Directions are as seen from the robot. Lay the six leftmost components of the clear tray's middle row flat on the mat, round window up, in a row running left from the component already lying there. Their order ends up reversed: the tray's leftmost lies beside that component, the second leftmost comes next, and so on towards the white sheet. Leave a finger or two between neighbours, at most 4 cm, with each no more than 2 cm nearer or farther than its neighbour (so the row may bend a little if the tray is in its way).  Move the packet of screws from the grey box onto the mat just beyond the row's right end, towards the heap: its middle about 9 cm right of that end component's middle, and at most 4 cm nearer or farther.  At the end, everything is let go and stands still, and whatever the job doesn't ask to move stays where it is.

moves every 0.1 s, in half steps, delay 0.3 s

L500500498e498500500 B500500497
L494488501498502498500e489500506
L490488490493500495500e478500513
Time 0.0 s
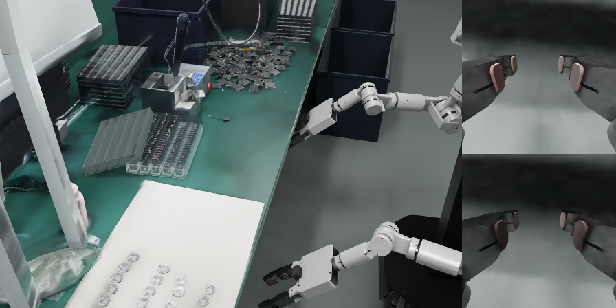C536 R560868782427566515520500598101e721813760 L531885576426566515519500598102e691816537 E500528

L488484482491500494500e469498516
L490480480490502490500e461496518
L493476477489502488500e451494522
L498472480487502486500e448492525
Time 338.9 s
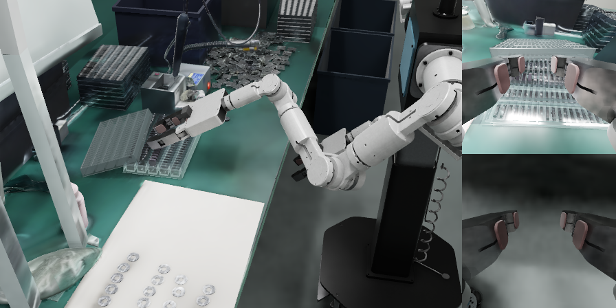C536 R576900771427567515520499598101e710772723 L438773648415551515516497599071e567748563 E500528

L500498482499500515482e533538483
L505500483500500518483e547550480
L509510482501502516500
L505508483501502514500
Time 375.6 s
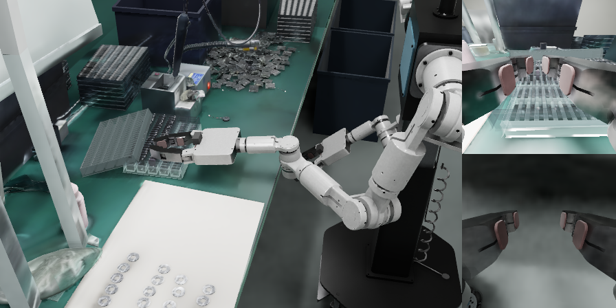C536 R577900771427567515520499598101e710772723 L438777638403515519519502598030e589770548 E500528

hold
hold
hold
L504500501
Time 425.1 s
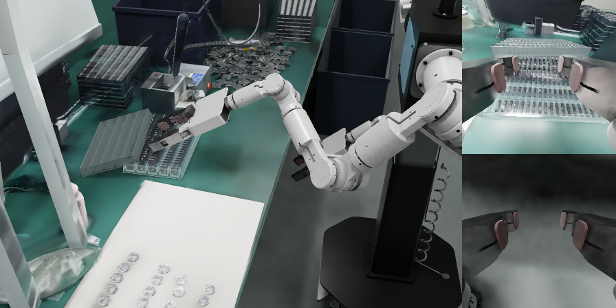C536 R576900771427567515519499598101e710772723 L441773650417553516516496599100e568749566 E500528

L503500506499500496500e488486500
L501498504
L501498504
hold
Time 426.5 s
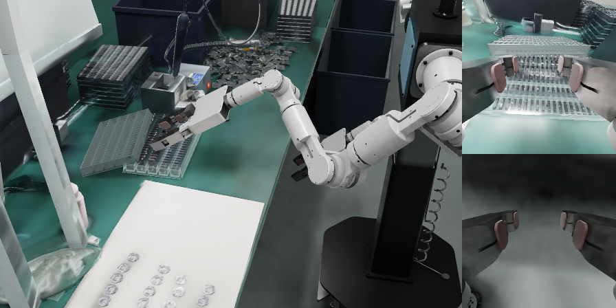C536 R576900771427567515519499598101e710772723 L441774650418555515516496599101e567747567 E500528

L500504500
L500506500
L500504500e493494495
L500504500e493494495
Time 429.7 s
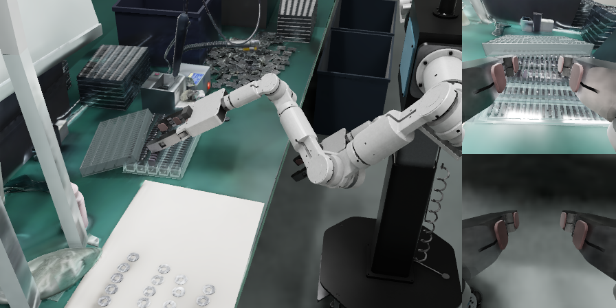C536 R576900771427567515519499598101e710772723 L439776651418555516516497599101e566746567 E500528

L496504501
L496502501
hold
L502498500
L504498499
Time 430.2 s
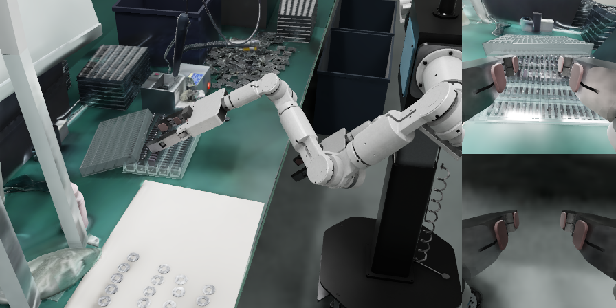C536 R576900771427567515519499598101e710772723 L439776652418555516517497599101e566746567 E500528

hold
hold
L498502500
L496504501
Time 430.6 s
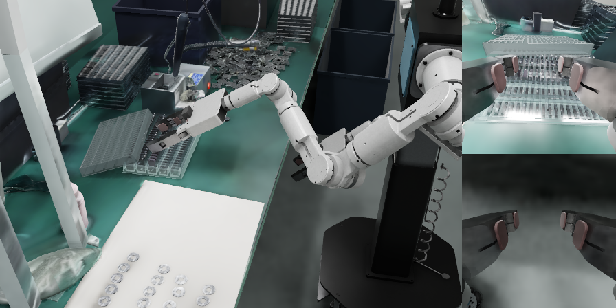C536 R576900771427567515519499598101e710772723 L439776651418555516516497599101e566746567 E500528

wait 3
L502498500
L504496499
hold
hold
L498502500
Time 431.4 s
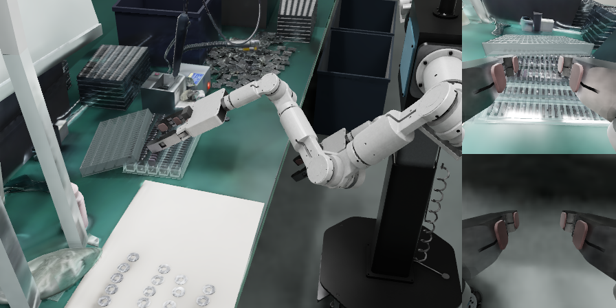C536 R576900771427567515519499598101e710772723 L439776651418555516516497599101e566746567 E500528

L496504501
hold
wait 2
L500498500
L502498500
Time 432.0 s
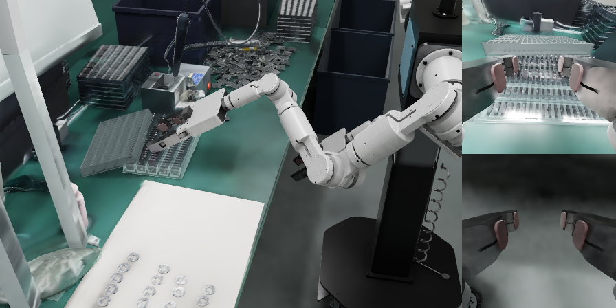C536 R576900771427567515519499598101e710772723 L439776652418555516516496599101e566746567 E500528

hold
hold
hold
L498502500
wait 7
L500498500
hold
L496494503
L494490501
L494486501
L492484502
L494484501
L496482501
L500488502
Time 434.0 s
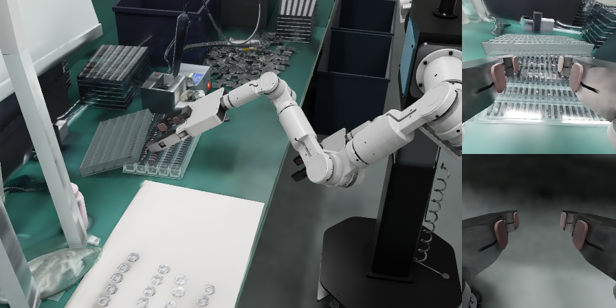C536 R576900771427567515519499598101e710772723 L438775651418556515516496599101e565745567 E500528

L504494499
L506496499
L504496499
L504496499
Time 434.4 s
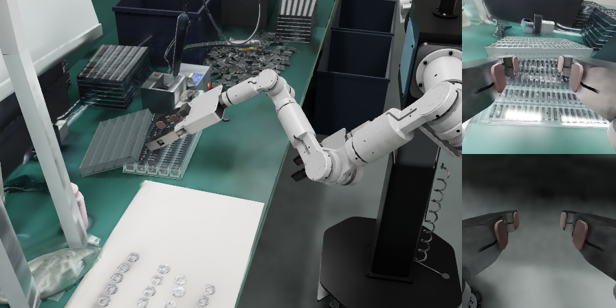C536 R576900771427567515519499598101e710772723 L438773651418555515515496599101e565744568 E500528

L506498501
L506498501
L504498499
L504498499
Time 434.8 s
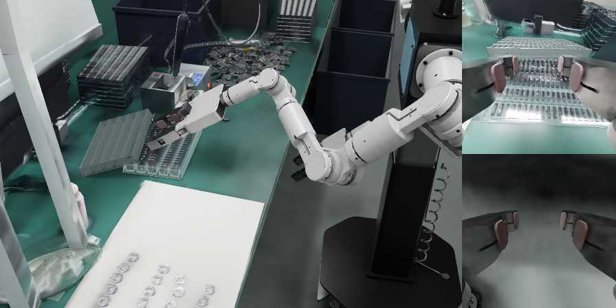C536 R576900771427567515519499598101e710772723 L439773651418555515515496599101e565744567 E500528

L506500499
L506500501
L504500499
hold
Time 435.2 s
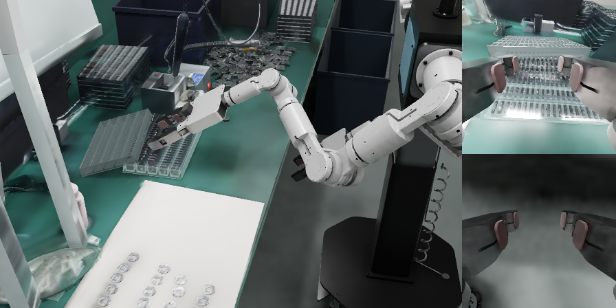C536 R576900771427567515519499598101e710772723 L440773651418556515515496599101e565745567 E500528

hold
hold
hold
hold
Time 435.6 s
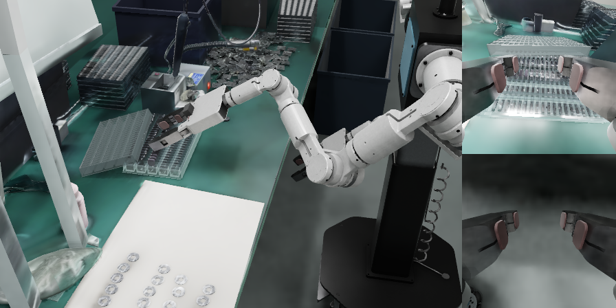C536 R576900771427567515519499598101e710772723 L440773651418555515516496599101e566746567 E500528

L502500502
L504504501
L504506499
hold
L500502500
L500504500
L500506500
L500504500
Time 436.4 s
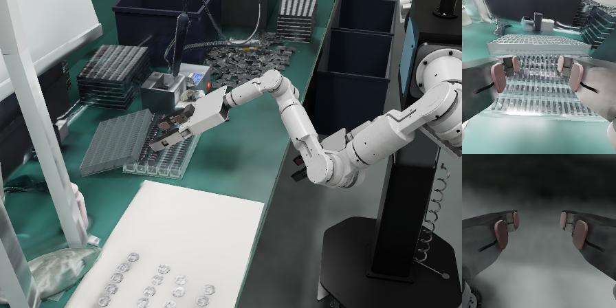C536 R576900771427567515519499598101e710772723 L441774651418556515516496599101e566746567 E500528

L500504500
L500506500
L502506502
hold
L500502500
L500504500
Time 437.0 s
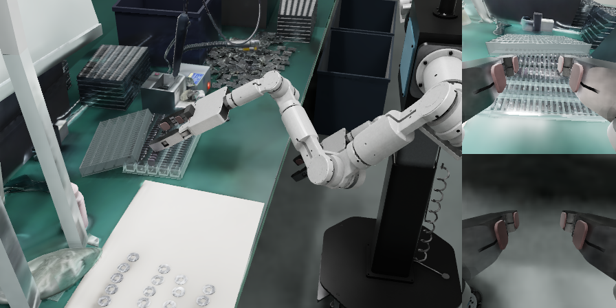C536 R576900771427567515519499598101e710772723 L441775651418555515516496599101e566747567 E500528

hold
hold
hold
hold
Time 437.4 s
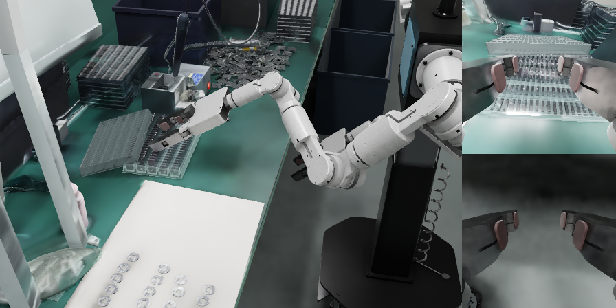C536 R576900771427567515519499598101e710772723 L441775651418555515516496599101e566746567 E500528

L498504498499498496500
L493506497498498492500
L494502501501500494500
L494500501501500494500
L496502501498500492500
L494500501498500492500
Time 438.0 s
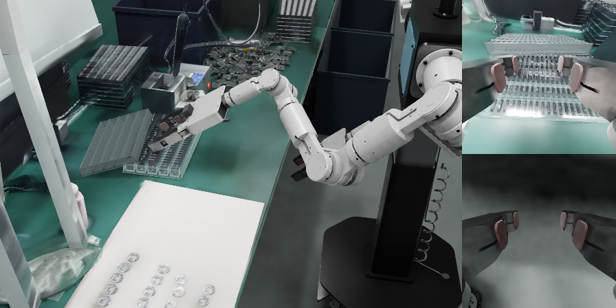C536 R576900771427567515519499598101e710772723 L440775651420558515516497599101e565743569 E500528

L494500503501500494500
L496500501501498494500e481472498
L496500501e481476496
L494498499
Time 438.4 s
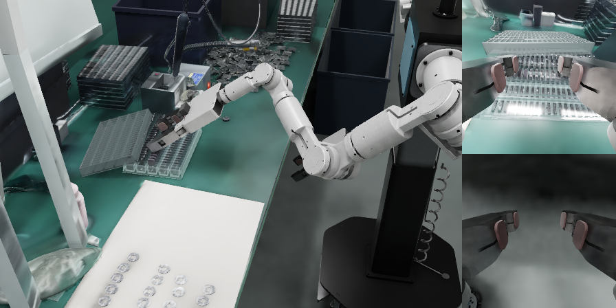C536 R576900771427567515519499598101e710772723 L439775651423562515516497599101e563740570 E500528

L496502501
L496504501
hold
hold
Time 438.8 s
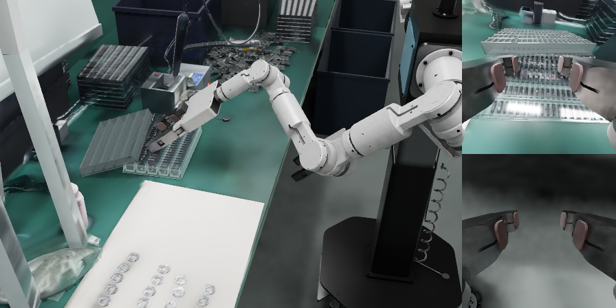C536 R576900771427567515519499598101e710772723 L438776652424563514515496599101e561737570 E500528

L502500500
L504498499
hold
hold
L500502500
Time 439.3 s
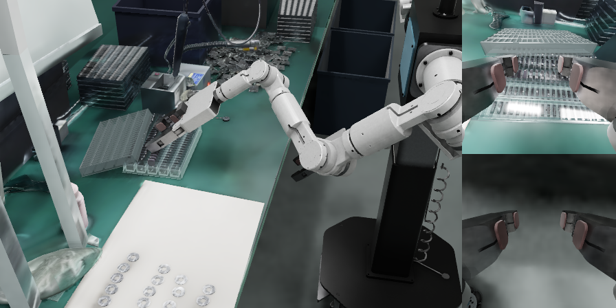C536 R576900771427567515519499598101e710772723 L438776652424563514515496599101e560737570 E500528

L498502500
Le495494493
Le495494493
hold
L502498500
hold
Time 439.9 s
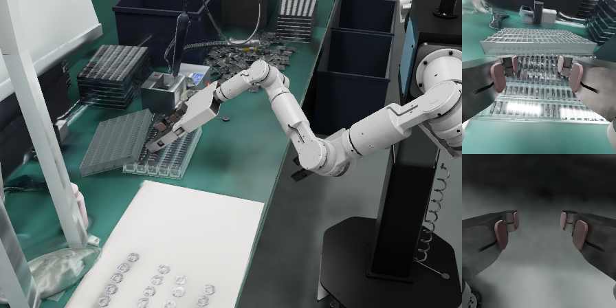C536 R576900771427567515519499598101e710772723 L438776652424563514515496599101e560736569 E500528

hold
L498502500
L496504501
hold
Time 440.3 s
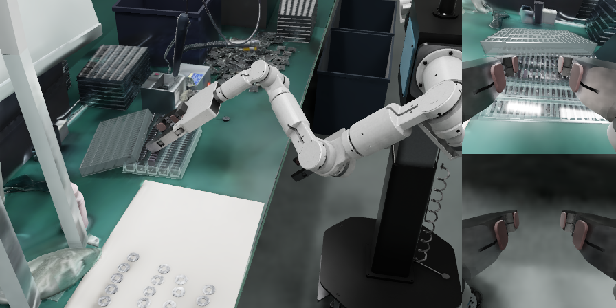C536 R576900771427567515519499598101e710772723 L438776652424563514515496599101e560736569 E500528

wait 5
L500498500499500494500
L502496500498500490500
L500494500
hold
L498502500
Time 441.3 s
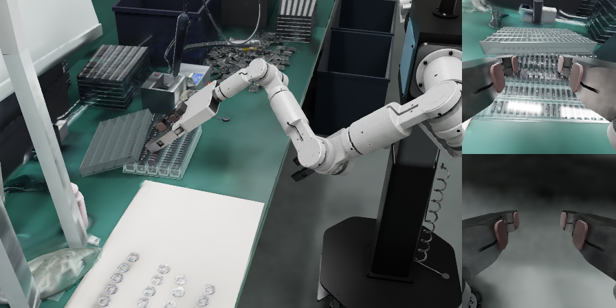C536 R576900771427567515519499598101e710772723 L438776651426566514515497599101e559734570 E500528

L496502503
hold
hold
L500500500499500494500
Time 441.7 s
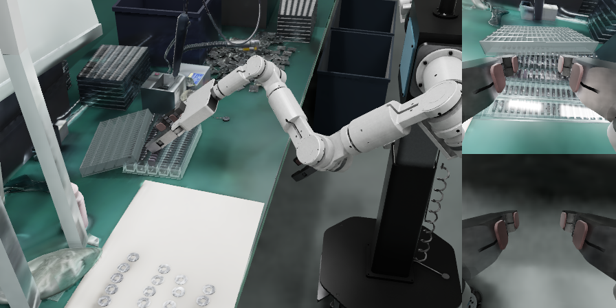C536 R576900771427567515519499598101e710772723 L438776651427567513515497599101e558733571 E500528

L502498500498500490500
L500494500e486472501
Le491486494
L496500499
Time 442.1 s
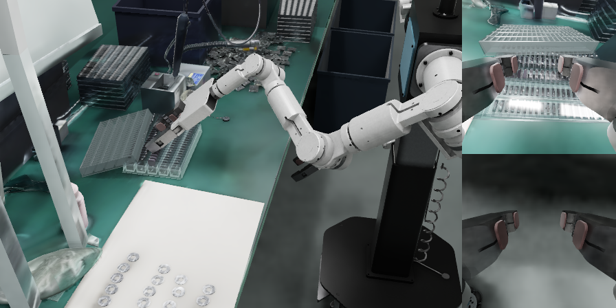C536 R576900771427567515519499598101e710772723 L438776651429569513515497599101e558731572 E500528

hold
hold
hold
L500500500500500498500
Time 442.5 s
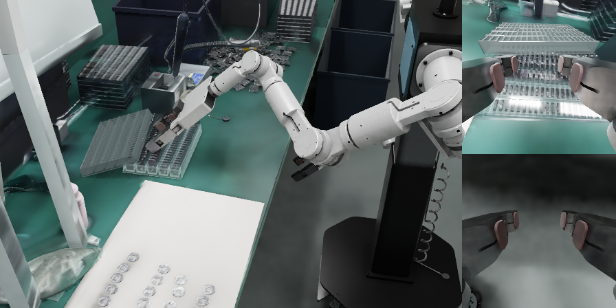C536 R576900771427567515519499598101e710772723 L438776652430570513515496599101e556728572 E500528

L502498498499500496500
hold
Le493488497
L498500500e493488495
L496502501
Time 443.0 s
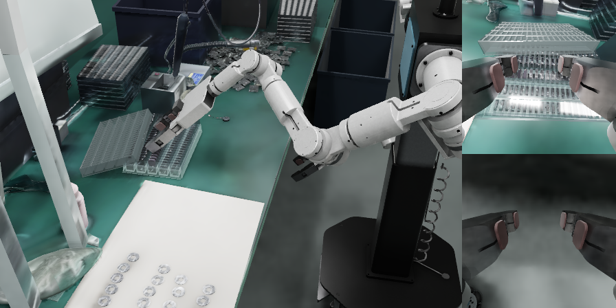C536 R576900771427567515519499598101e710772723 L438776652430571513515496599101e556727572 E500528

hold
hold
L500498498
L502496498
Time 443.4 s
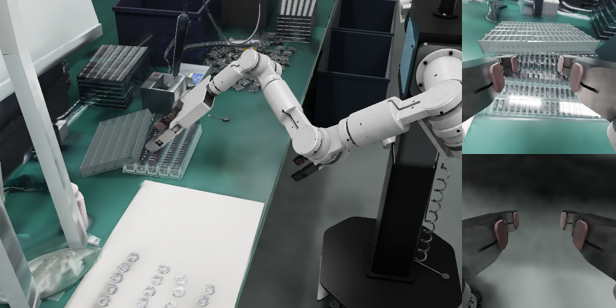C536 R576900771427567515519499598101e710772723 L438776652431571513515496599101e555726572 E500528

hold
hold
L500502500
L498504500
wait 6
L500498500
L502498500
L498496498
L492492502
L490488502
L490486502
L492486502
L492486502
L498484492500502512492
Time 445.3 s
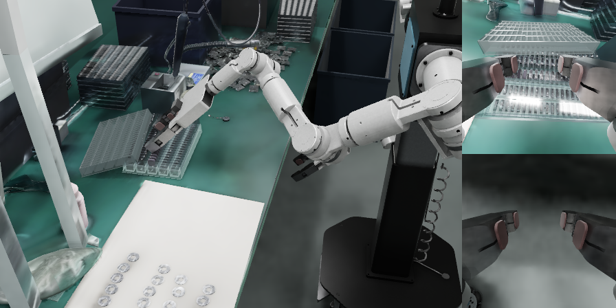C536 R576900771427567515519499598101e710772723 L437776652431572513514496599101e555725572 E500528

L507484482503502526492
L509496486502502518500
L509504482501502516492
L508492478505500525493
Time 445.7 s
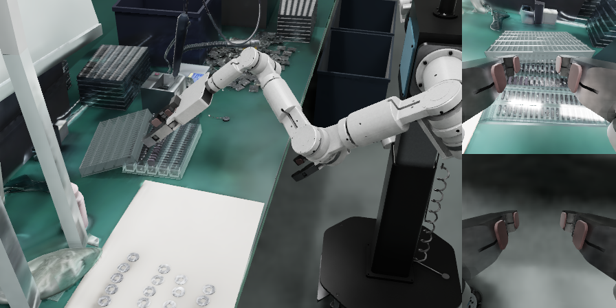C536 R577900771427567516520499598101e710772723 L435771651424564514515496599090e555729568 E500528

L509500482502500518500e540570478
L509508484499502516489e550572486
L509504482502502522488
L509508482502502518500
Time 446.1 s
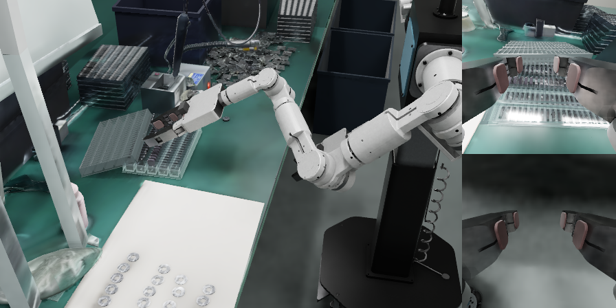C536 R577900771427567515520499598101e710772723 L437772646417553514516498599082e561742559 E500528

L507510482499502515484e547552480
L505510483499500516485e555554489
L507512482501500514500
L505514485500502512500
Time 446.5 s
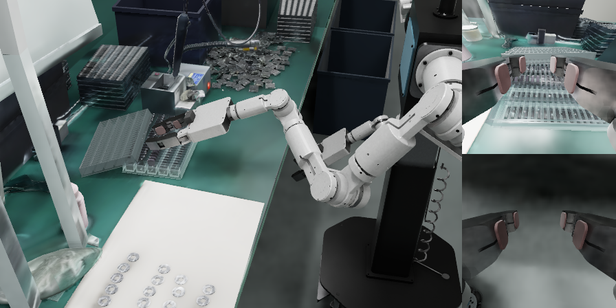C536 R577900771427567515520499598101e710772723 L437770643409539516518500598047e569754553 E500528

L502508489500500508500e534528495
L502506491500500508484e540530504
L502506489502500510485
L504508489498502511500
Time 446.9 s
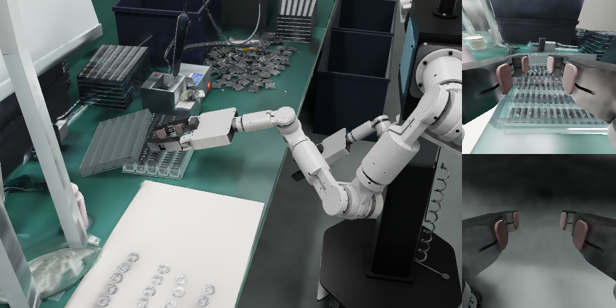C536 R576900771427567515520499598101e710772723 L438771640406530517518501598052e577762550 E500528

L502506489498502511505
L502508489500500508500e528518497
L500504492500500508500e529518502
L501506494
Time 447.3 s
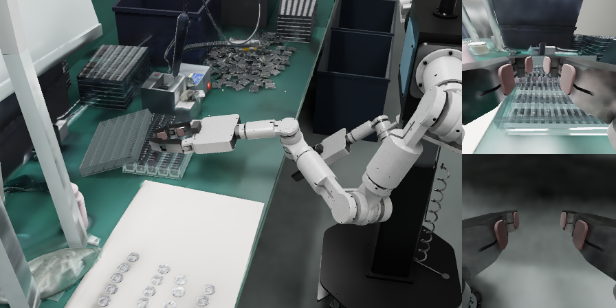C536 R576900771427567515520499598101e710772723 L439771638404522518519501598037e583766548 E500528

L499506496498500502495
L498504498
L500506498
L500504498500500500505e511506506
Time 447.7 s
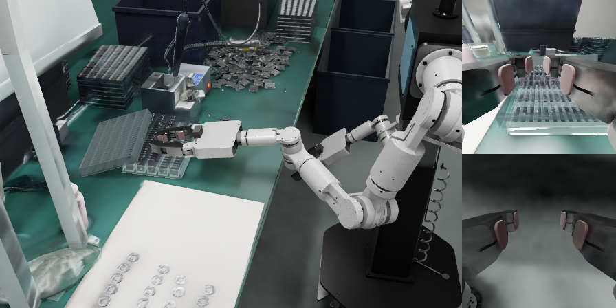C536 R576900771427567515520499598101e710772723 L439771638403518519520502598028e587769547 E500528

L498504498500500500505e512506508
L498506498
L500506500
L498506498
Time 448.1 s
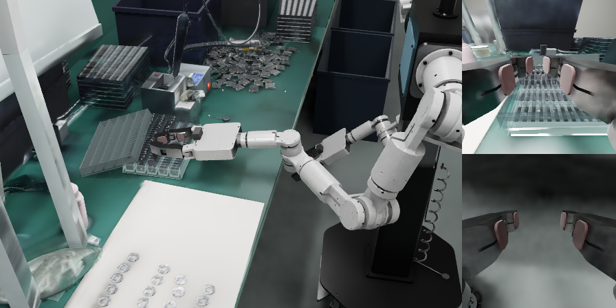C536 R576900771427567515520499598101e710772723 L439773637403517519519502598032e588769547 E500528

L498506498500500502505
L498504498500500502505
L500504498
L500502498
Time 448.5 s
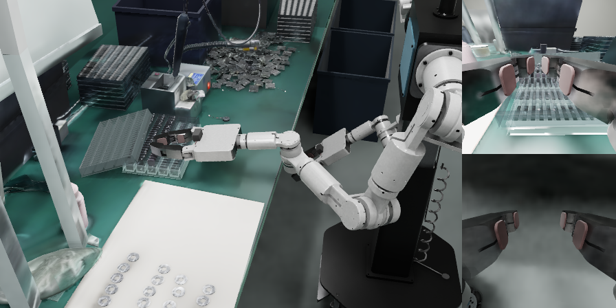C536 R576900771427567515520499598101e710772723 L439774637403517519519502598033e588770547 E500528

hold
L498500500500500500505
L498500500500500500505
hold
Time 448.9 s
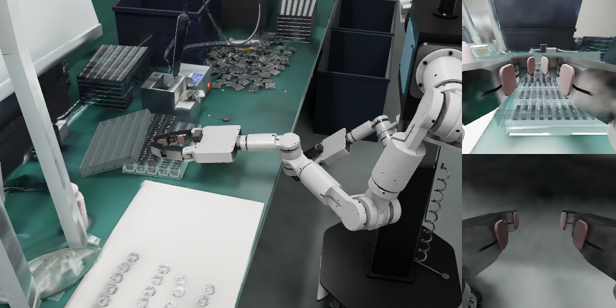C536 R576900771427567515520499598101e710772723 L439775637403517519520502598030e589770547 E500528

hold
hold
hold
L500500500500500500505
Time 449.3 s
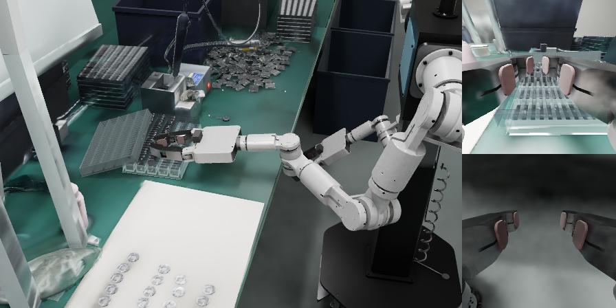C536 R576900771427567515520499598101e710772723 L439775637403517519520502598025e589770547 E500528

hold
hold
hold
hold
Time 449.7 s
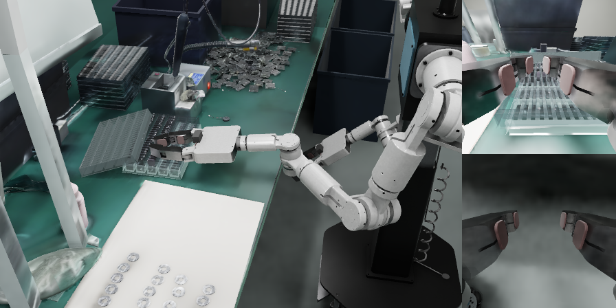C536 R576900771427567515520499598101e710772723 L439775637403517519520502598028e589770547 E500528

L500500500500500500506
hold
hold
hold
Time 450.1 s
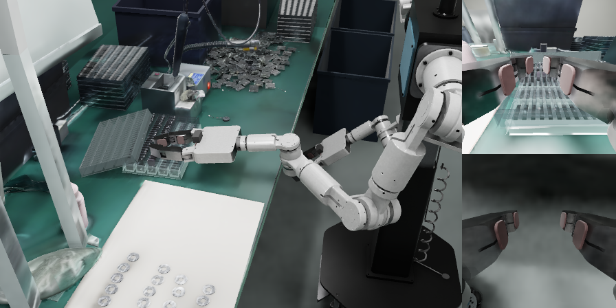C536 R576900771427567515520499598101e710772723 L439775637403517519520502598033e589770547 E500528

L500498500500500500505
hold
hold
hold
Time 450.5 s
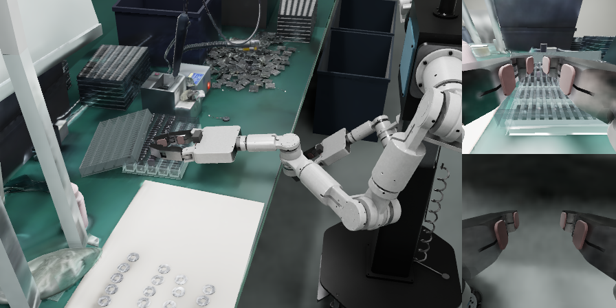C536 R576900771427567515520499598101e710772723 L439775637403517519519502598033e589770547 E500528

hold
L500500500500500500505
hold
hold
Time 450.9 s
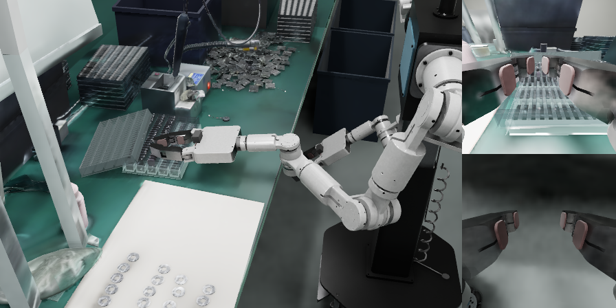C536 R576900771427567515520499598101e710772723 L439775637403517519519502598033e589770547 E500528

hold
hold
L500500500500500500506
hold
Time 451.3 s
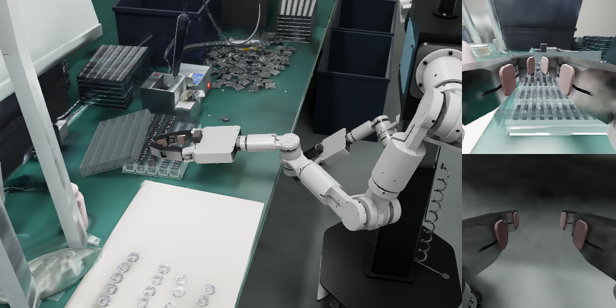C536 R576900771427567515520499598101e710772723 L439775637403517519519502598024e589770547 E500528

hold
hold
hold
L500500500500500500505
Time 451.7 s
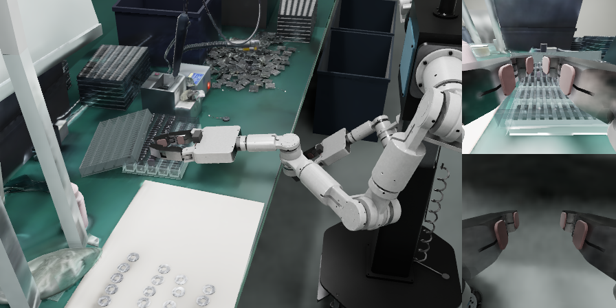C536 R576900771427567515520499598101e710772723 L439775637403517519519502598026e589770547 E500528

hold
hold
hold
L500500500500500500505
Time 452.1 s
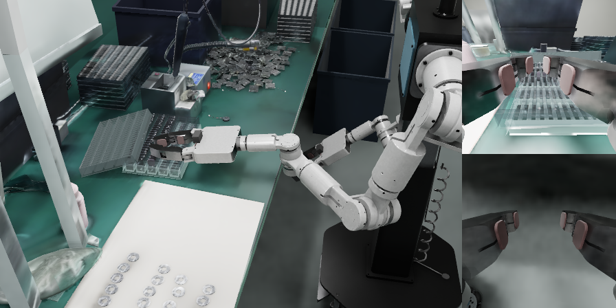C536 R576900771427567515520499598101e710772723 L439775637403517519519502598031e589770547 E500528

L500500500500500500505
hold
hold
L504500499
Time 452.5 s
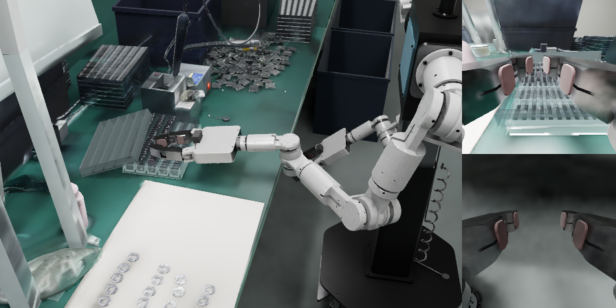C536 R576900771427567515520499598101e710772723 L439775637403517519519502598033e589770547 E500528

L506502499
L504500499
L504502499502500500505
L504504499
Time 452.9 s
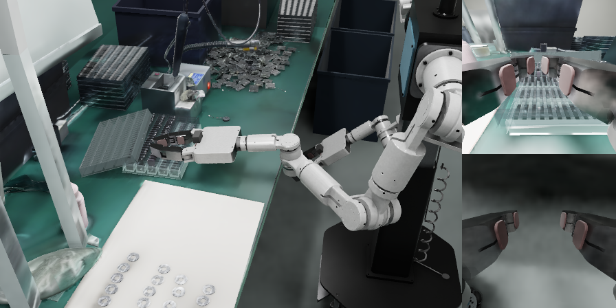C536 R576900771427567515520499598101e710772723 L439776637403517519519503598024e589770547 E500528

L502506500
L502504500
L502504500
L502506500500500500505
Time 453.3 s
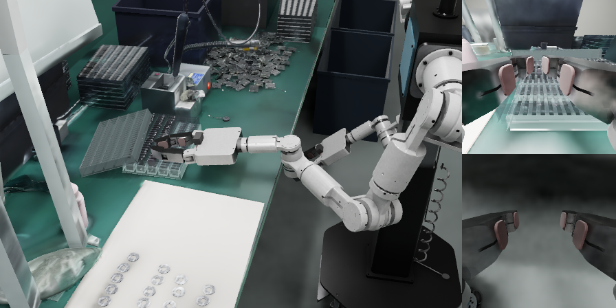C536 R576900771427567515520499598101e710772723 L439776636403517519519502598024e590770546 E500528

L500506500
L500504500
L500504500
L500504500
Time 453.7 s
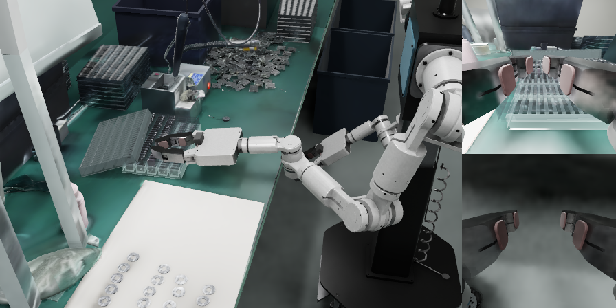C536 R576900771427567515520499598101e710772723 L440777636403517519519502598028e590770546 E500528

L500504498
hold
L500502500
L500502502500500500496
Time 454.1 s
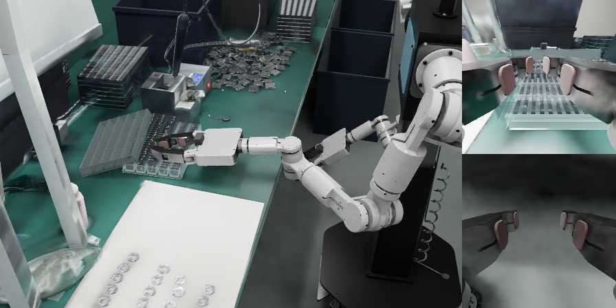C536 R576900771427567515520499598101e710772723 L440777636403516519519502598030e590771546 E500528

hold
hold
hold
hold
